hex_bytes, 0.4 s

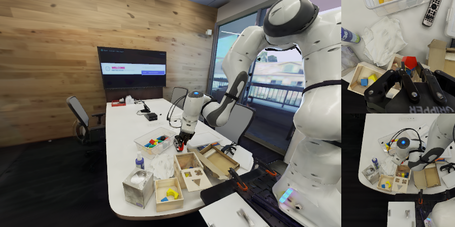R 82 434 658, -12 96 26, 84 -4 55, 33. Camera 656, 1 34 94, 100 -2 0

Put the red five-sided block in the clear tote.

A987A38A4798696DBEC05
